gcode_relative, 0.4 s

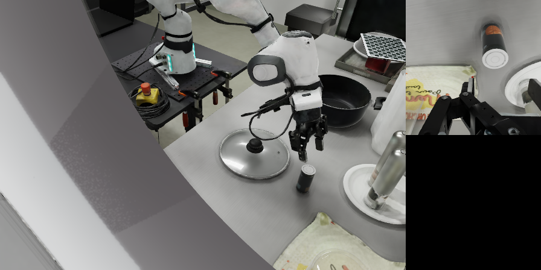R 720 -205 149, 39 -9 -92, 20 98 -1, 67. Camera 891 -884 783, -49 57 -67, 76 65 0

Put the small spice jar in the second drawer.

G91 G1 X0.0 Y0.4 Z0.2 A0.1 B0.0 C0.1 S67.0
